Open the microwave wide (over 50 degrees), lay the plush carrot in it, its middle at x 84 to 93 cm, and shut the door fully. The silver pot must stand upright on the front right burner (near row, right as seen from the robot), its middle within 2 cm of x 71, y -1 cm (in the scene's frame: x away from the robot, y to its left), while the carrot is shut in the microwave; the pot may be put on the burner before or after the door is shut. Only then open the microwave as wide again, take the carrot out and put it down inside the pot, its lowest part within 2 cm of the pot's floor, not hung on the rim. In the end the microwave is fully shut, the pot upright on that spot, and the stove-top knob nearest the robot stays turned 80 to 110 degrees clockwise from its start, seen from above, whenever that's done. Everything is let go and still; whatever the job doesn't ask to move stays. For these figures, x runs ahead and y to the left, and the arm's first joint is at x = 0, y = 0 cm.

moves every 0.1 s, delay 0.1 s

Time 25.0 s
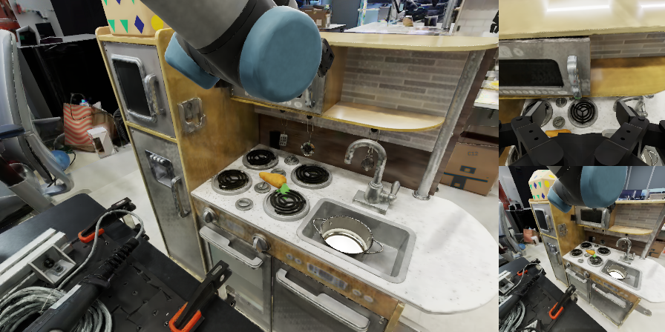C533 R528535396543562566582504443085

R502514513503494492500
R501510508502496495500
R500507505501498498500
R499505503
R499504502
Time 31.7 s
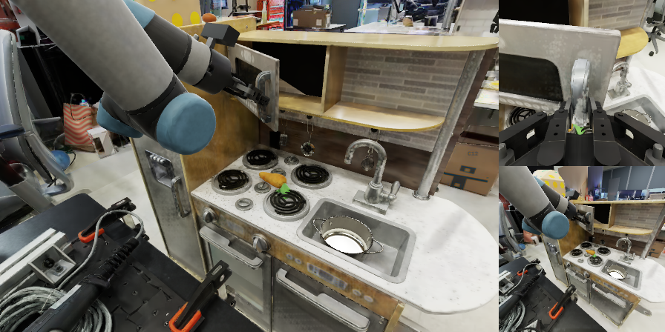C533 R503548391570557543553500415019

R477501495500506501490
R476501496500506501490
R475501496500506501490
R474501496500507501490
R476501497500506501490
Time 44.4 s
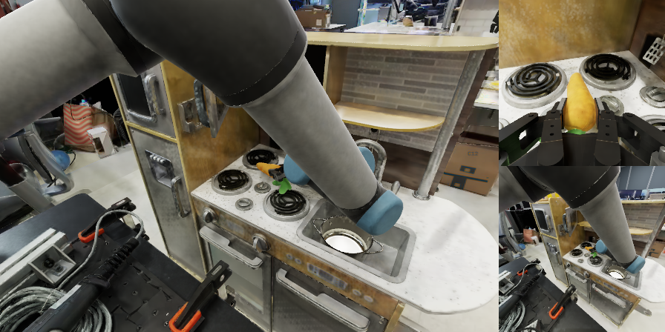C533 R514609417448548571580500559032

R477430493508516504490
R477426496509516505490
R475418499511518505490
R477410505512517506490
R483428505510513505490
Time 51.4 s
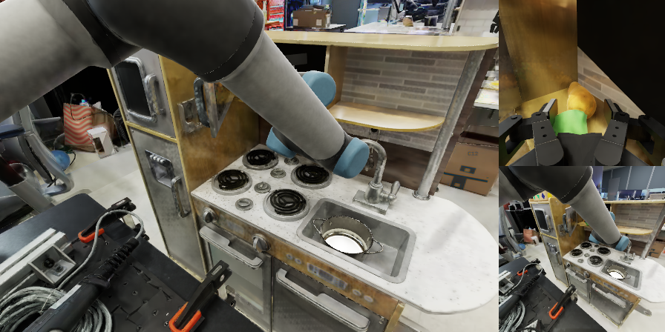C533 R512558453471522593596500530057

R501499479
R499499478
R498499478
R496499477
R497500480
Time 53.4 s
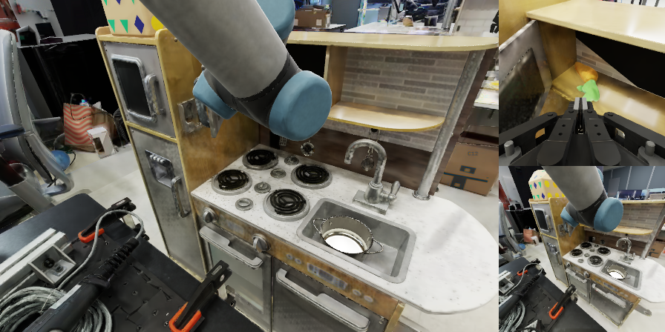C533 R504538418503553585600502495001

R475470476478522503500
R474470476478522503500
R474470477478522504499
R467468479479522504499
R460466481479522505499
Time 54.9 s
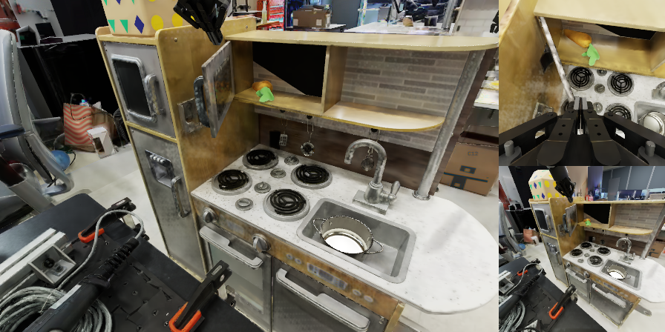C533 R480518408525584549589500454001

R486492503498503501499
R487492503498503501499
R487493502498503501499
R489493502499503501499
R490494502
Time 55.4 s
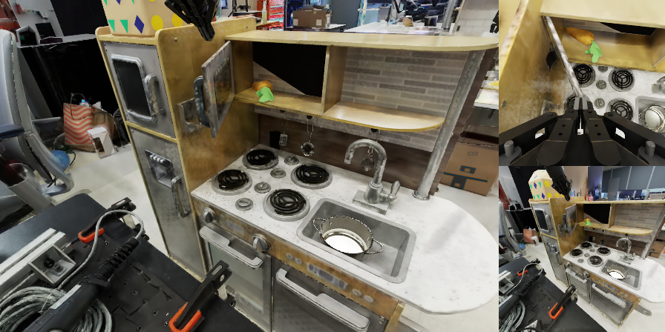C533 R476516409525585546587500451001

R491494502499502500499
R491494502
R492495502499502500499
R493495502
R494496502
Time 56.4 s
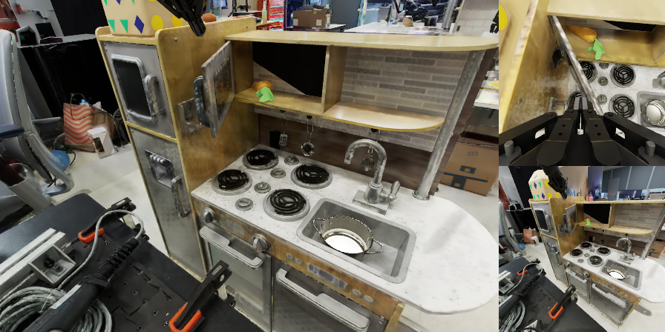C533 R472514409526586544586500449001

R496497501
R496497502
R496497502500502500499
R496497502
R496497502
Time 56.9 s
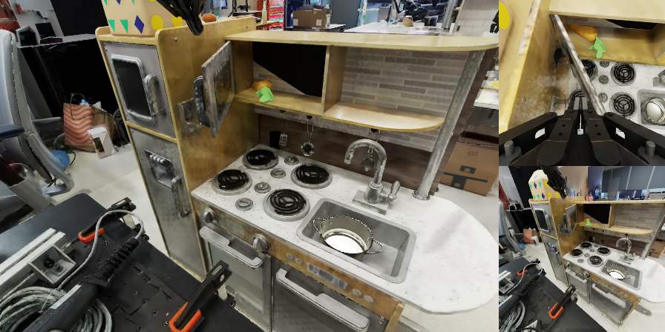C533 R471513409526587543586500449001

R496497502
R497497502
R498497501
R498498501
R499498501
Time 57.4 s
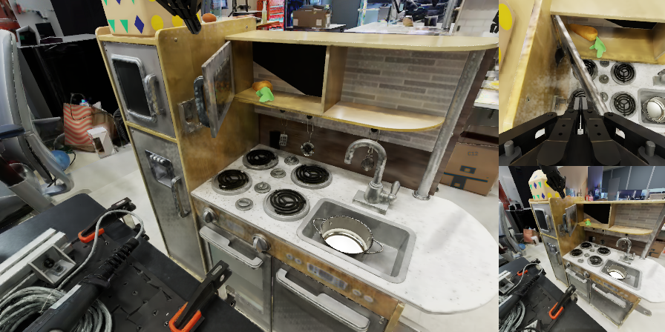C533 R469512409526586543585500448001

R499499501
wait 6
R501506501
R502512501
R502518501
R502518500
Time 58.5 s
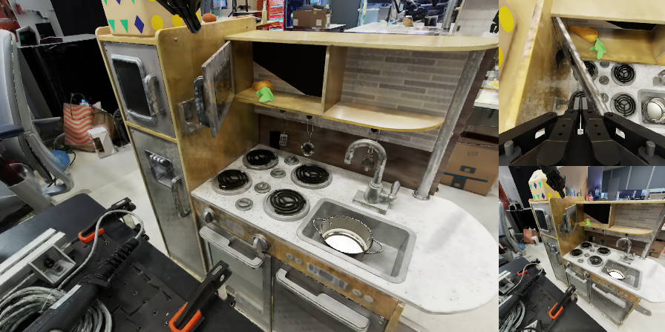C533 R470513410527586544585500447001

R502521500
R502524500
R502526500
R502523499
R501524499
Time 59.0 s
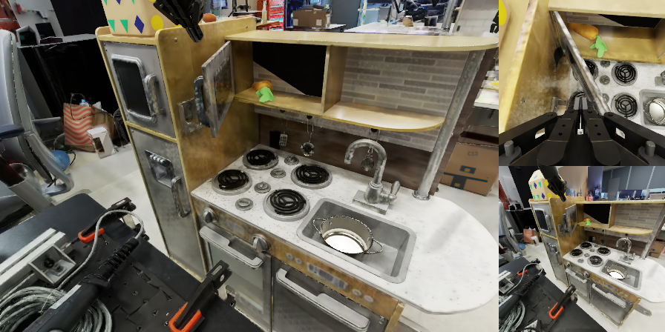C533 R470518410527586544585500448001

R501525498
R501527498
R501523498
R502524498
R503525499
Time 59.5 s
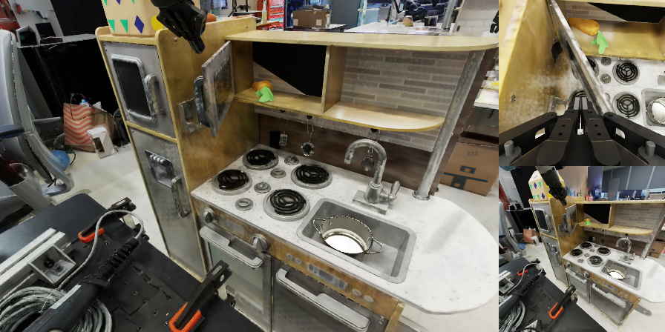C533 R470524410527586544585500448001

R503527499
R503522499
R508518500
R513514502
R518512504
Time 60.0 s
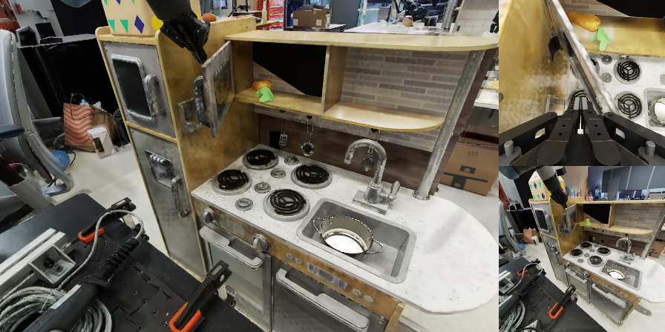C533 R472529411527586544585500448001

R519510504
R521507505
R522506506
R523504507
R523504507
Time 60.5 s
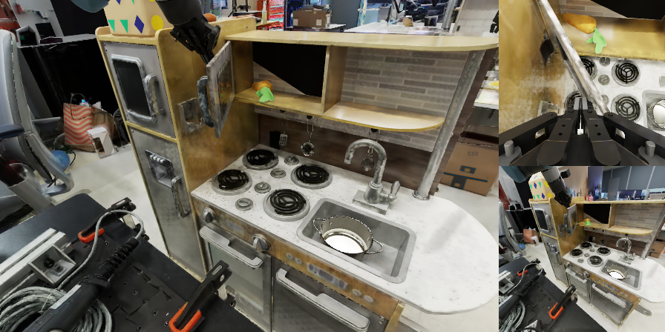C533 R477531413527586544585500448001

R523504507
R524504507
R524504507
R523503506
R524503506
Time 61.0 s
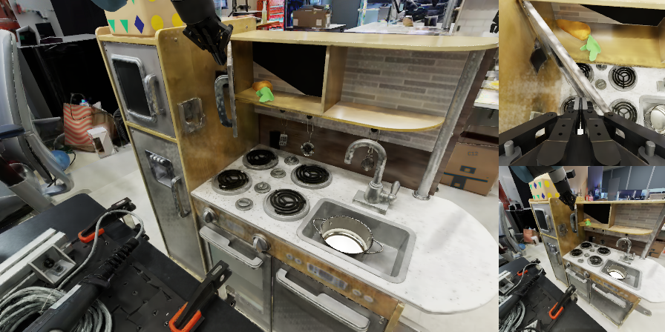C533 R483531415527586544585500448001

R524503506
R525504507
R523504506
R524504506
R524504506
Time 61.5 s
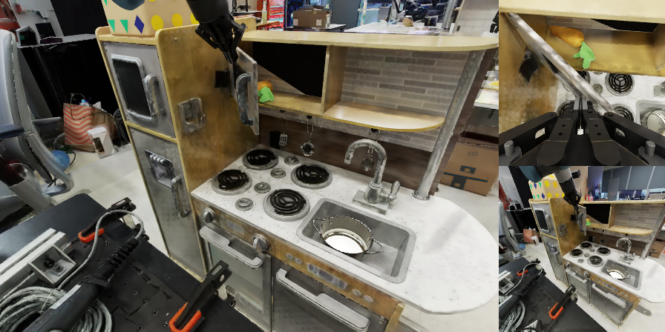C533 R489531418527586544585500448001

R524504507
R523504506
R524504507
R524504507
R525504507
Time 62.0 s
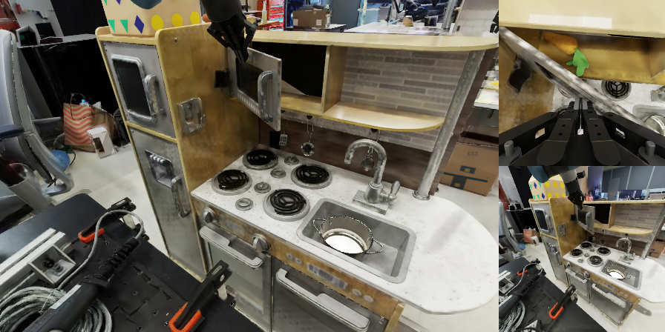C533 R497531421527586544585500448001

R523504506
R524504506
R524504506
R525504506
R523504506
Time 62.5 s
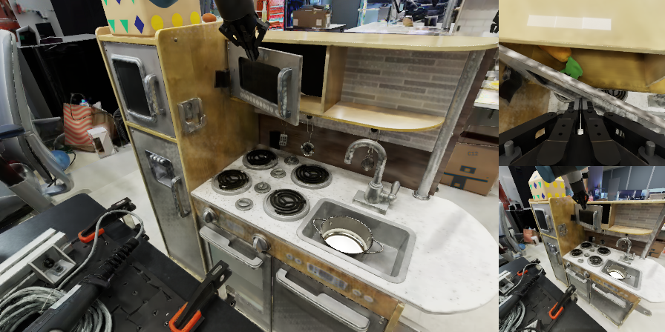C533 R502531423527586544585500448001

R524504506
R524504506
R525504506
R523504506
R521504507
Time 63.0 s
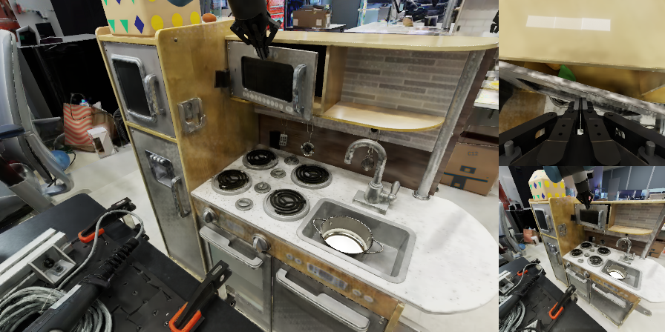C533 R509531425527586544585500448001

R518504509
R514504508
R512504508
R509504505
R507504504
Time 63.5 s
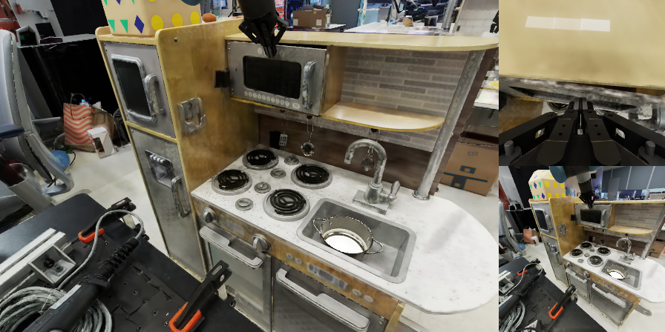C533 R513531428527586544585500448001

R506504502
R505504502
R503503499
R501502497
R495493486499500501521
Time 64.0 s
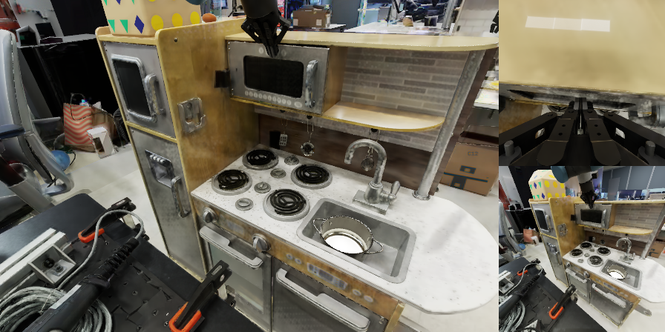C533 R514530429527586543585500448001

R490484475499500501521
R483472461499500501521
R478464450499500501521
R482470458499500500512
R487479469
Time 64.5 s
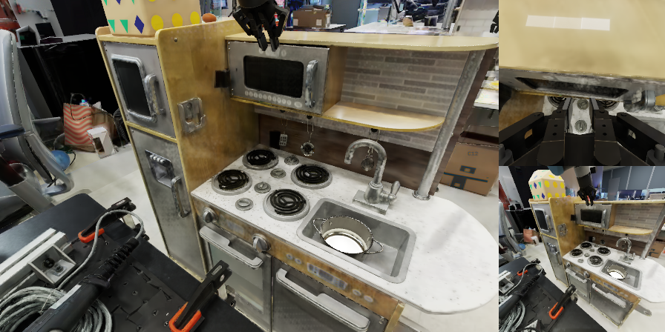C533 R509523420526586543585500448022

R492489480
R496495489
R499499493
R500501495
R501502498
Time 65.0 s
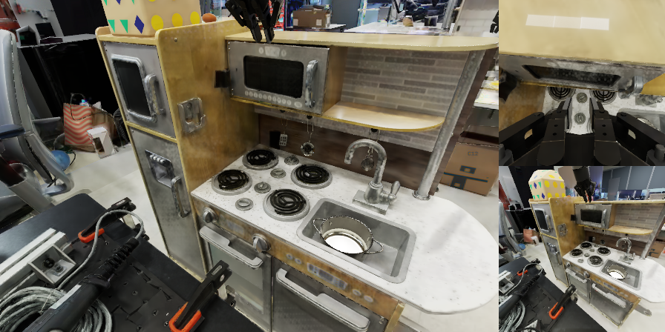C533 R507520416526586543585500448023

R501502499
R501502501
R501501501
R501501502
R501501502
R501501502
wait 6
R499501500
R499505500499498500500
R499513500497495499500
R499522499494490497500
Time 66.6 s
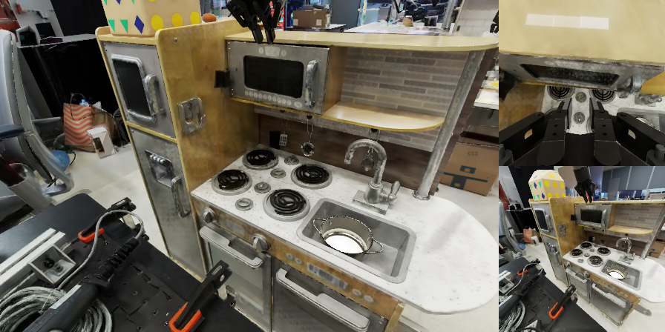C533 R508521416526587542586499448023

R499532499492486496500
R498542498489481495500
R497551497487477494500
R496559496486473494500
R495566494484470493500
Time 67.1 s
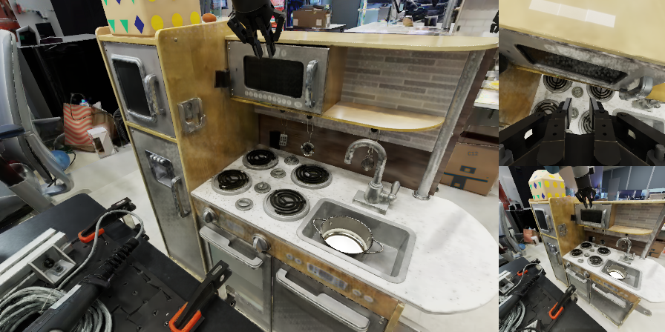C533 R508531415524589538593491464023

R493572493483466493500
R492577491482464493500
R490581489482461493500
R488584487481459494500
R486586485481457495500
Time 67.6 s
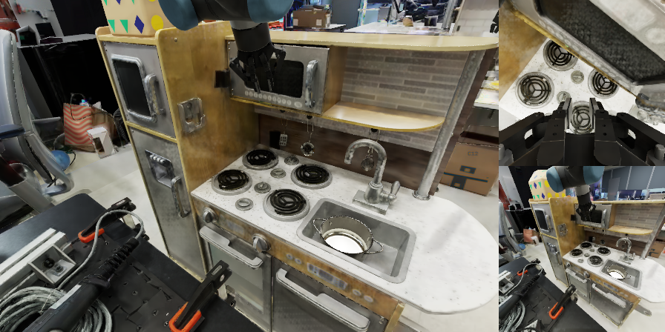C533 R506553413518594530598480502023

R484587483481455496500
R482587481482455497500
R480586479483454498500
R479584477484455499500
R478581476485455500500
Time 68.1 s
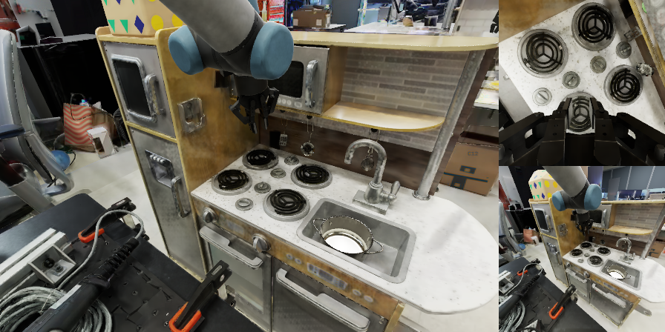C533 R502578408511598518585481549023

R478577475486457500500
R477572475487458501500
R477567476488461502500
R478561476489463502500
R479555478490467503500
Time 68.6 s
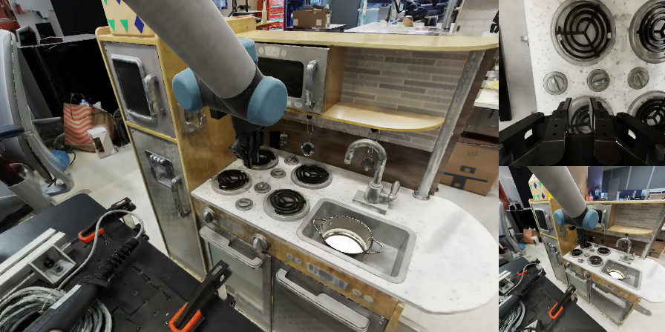C533 R496600402505600508556491582023

R481548479491471503500
R483540482493475503500
R486532485494480503500
R489523488496485502500
R492516492497491501500
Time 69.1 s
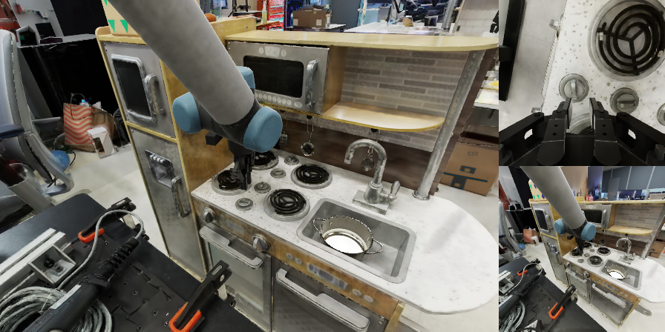C533 R492612397501600502532498595023

R494510494498495501500
R496506496499497500500
R497504497
R497503498
R497502498
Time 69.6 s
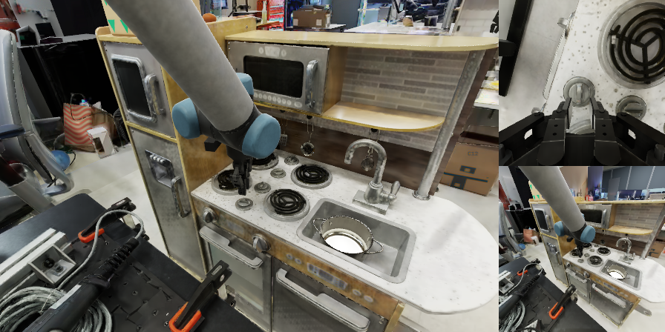C533 R491614396500600501528499596023

R498502498
R498501499
hold
hold
hold
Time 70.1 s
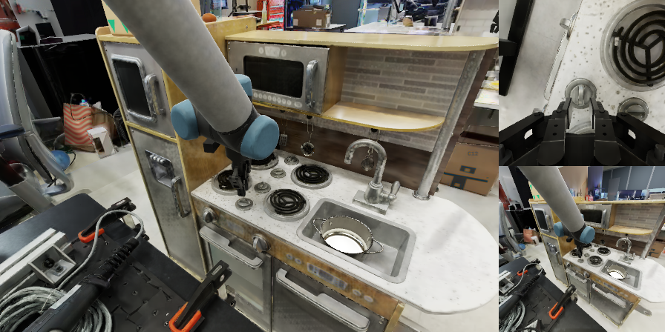C533 R490615395500600500527500596023

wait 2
R500506500500502501500
R500512500500504501500
R500513500500504500500
R501517500500504500500
R502518501
R502517501
R502514501
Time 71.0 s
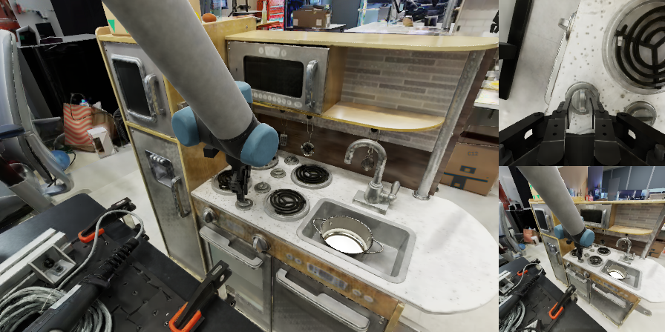C533 R489620395500600500531501595023

R502510501
R502506502501500500491
R503503502501501500491
R503501502501506500491
R503500502500512499490
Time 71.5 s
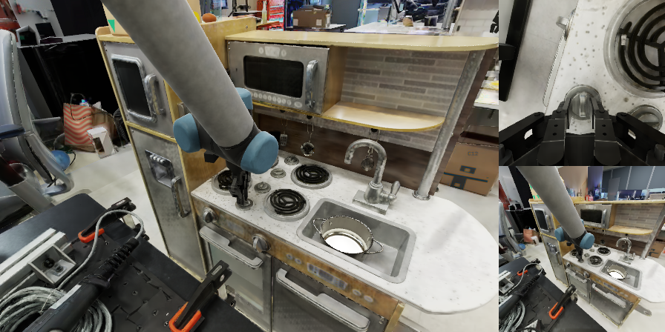C533 R489622395499600500531500595016

R503499501500528499500
R503499500500542499500
R502499500500558500500
R502499500500570500500
R502500500500578500500
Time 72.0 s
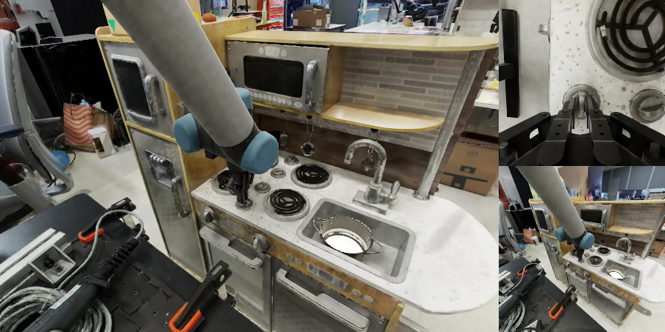C533 R490622395500600500565500576013

R502500500500583500500
R502500499500584500500
R501500499500583500500
R501500498500575500500
R501500498500567500500
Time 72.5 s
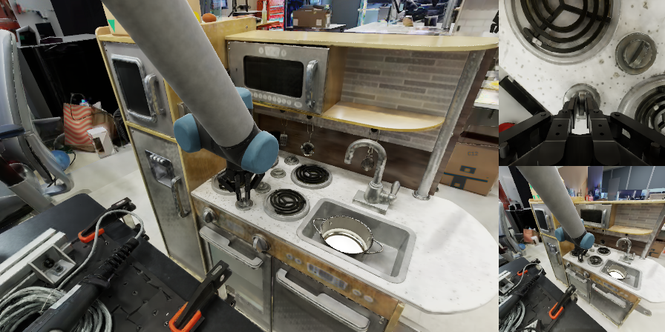C533 R490622396500600500600500501013

R500500498500552501500
R500500498500541501500
R500500498500524501514
R500499499500510501514
R500494499500503501514
